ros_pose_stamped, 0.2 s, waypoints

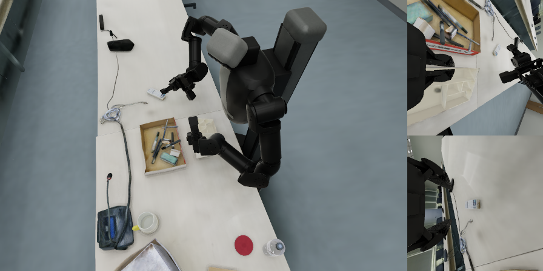R 364 -399 137, 54 -57 -62, 73 68 0, 92. L 266 -15 100, -3 -72 -70, -100 5 -1, 4. Camera 379 680 1208, -13 -51 -85, -97 26 0
right_pose: {position: {x: 0.3639, y: -0.3986, z: 0.1365}, orientation: {x: 0.357, y: 0.825, z: -0.175, w: 0.402}}
right_gripper: {position: 0.0922}
left_pose: {position: {x: 0.2656, y: -0.0155, z: 0.1004}, orientation: {x: 0.635, y: -0.668, z: 0.272, w: 0.278}}
left_gripper: {position: 0.0035}

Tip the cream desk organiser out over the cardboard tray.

right_pose: {position: {x: 0.3634, y: -0.3988, z: 0.1366}, orientation: {x: 0.354, y: 0.825, z: -0.175, w: 0.404}}
right_gripper: {position: 0.0924}
left_pose: {position: {x: 0.2622, y: -0.0167, z: 0.0969}, orientation: {x: 0.635, y: -0.668, z: 0.268, w: 0.282}}
left_gripper: {position: 0.0000}
